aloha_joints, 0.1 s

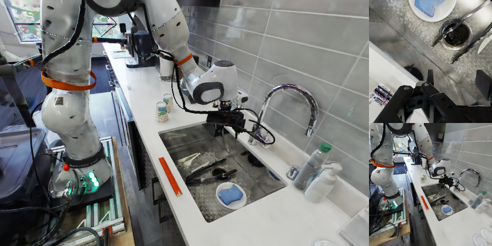R joints -1 15 -6 -132 4 163 -54, 589 -71 302, 26 -3 -97, -66 72 -20, 61. Camera 127 -585 811, 34 75 -57, 92 -38 5
[-0.014, 0.257, -0.098, -2.308, 0.071, 2.843, -0.943, 0.68]

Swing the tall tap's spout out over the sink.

[-0.085, 0.144, -0.077, -2.242, 0.067, 2.702, -1.233, 0.68]
